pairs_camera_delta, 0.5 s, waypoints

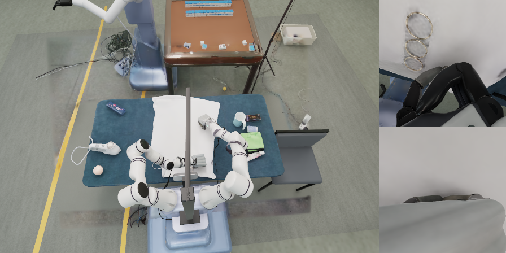R 98 9 1541, -21 67 71, -46 -71 53, 0, tips -12 101 106, -30 106 136, -28 70 86, -43 79 73, -62 80 69. L 57 280 1398, -1 75 66, 94 -21 26, 0, tips 13 99 105, 41 101 134, 33 78 77, 44 84 63, 57 82 49. Camera 1375, -1 -47 -88

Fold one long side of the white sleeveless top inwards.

R: position x=-1 y=+2 z=+5 rotation rx=-0.1 ry=-0.3 rz=+0.6 thumb thumb_x=+0 thumb_y=+0 thumb_z=+0 index index_x=+0 index_y=+0 index_z=+0 | L: position x=+1 y=+1 z=+5 rotation rx=+0.2 ry=+0.2 rz=-0.2 thumb thumb_x=+0 thumb_y=+0 thumb_z=+0 index index_x=+0 index_y=+0 index_z=+0
